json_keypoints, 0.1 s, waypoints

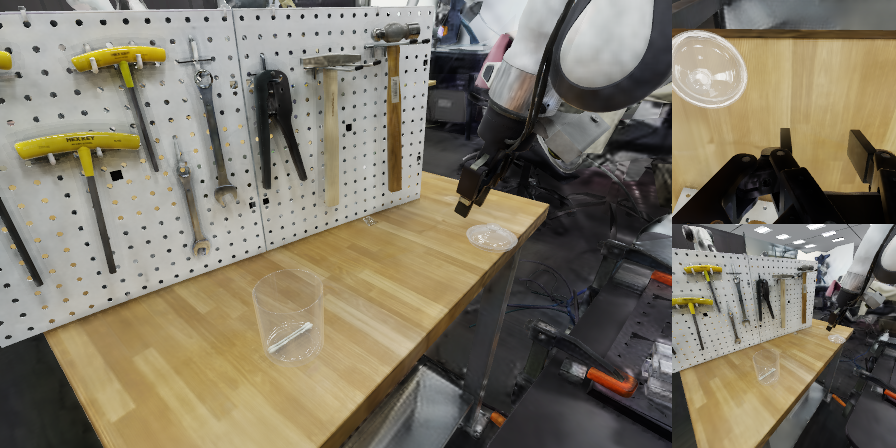R 384 7 123, 26 1 -97, -7 100 -1, 46. Camera 116 529 395, 66 -57 -49, -66 -75 -3
{"arm": {"points": [352.3, 6.0, 239.1, 385.8, -25.7, 123.6, 381.3, 40.2, 123.0]}}

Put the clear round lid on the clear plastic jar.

{"arm": {"points": [350.8, -55.3, 213.7, 379.4, -91.9, 98.3, 387.8, -27.0, 98.3]}}
